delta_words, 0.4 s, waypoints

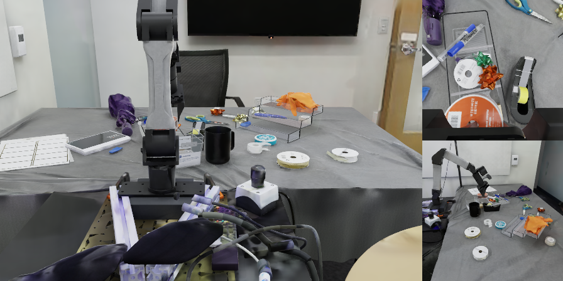R -132 345 1240, -1 87 48, 99 -4 11, 39. Camera 465, 0 32 95, 100 0 0

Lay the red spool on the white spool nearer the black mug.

R right 55 up 52 near 20 tipaway 1 cw 11 tipleft 1 close 17
